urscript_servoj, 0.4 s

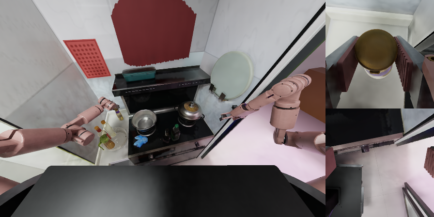R joints -72 54 120 -129 56 136 23, 436 -438 397, 30 0 -95, 4 -100 1, 81. L joints -125 -86 100 -48 9 53 -48, 727 499 207, 54 20 -82, 34 -94 0, 33. Torso joints 352. Base. Camera 59 -1 904, 69 0 -72, 0 -100 0
servoj([-1.2537, 0.9411, 2.1002, -2.2567, 0.9714, 2.3788, 0.4047]) # right
rq_move(0) # right
servoj([-2.1764, -1.5089, 1.7416, -0.8310, 0.1490, 0.9198, -0.8395]) # left
rq_move(152) # left
set_torso([0.352])
set_base([0.000, 0.000, 0.0000])

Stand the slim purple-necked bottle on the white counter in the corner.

servoj([-2.1828, -1.5210, 1.7650, -0.6950, 0.1790, 0.8032, -0.8901]) # left
rq_move(255) # left
set_base([0.000, 0.000, -0.0003])
